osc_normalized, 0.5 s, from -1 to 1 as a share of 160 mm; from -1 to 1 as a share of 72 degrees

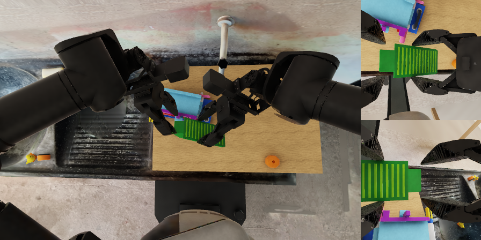R 327 -1 207, -35 62 -71, 89 -2 -46, 75. L 348 68 244, -43 -39 -81, -88 1 47, 60. Camera 281 -5 890, 12 9 -99, 1 -100 -9

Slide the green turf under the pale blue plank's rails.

[0.000, 0.000, 0.000, 0.000, 0.000, 0.000, 0.27, -0.037, -0.029, -0.068, 0.000, 0.004, -0.004, -0.30]
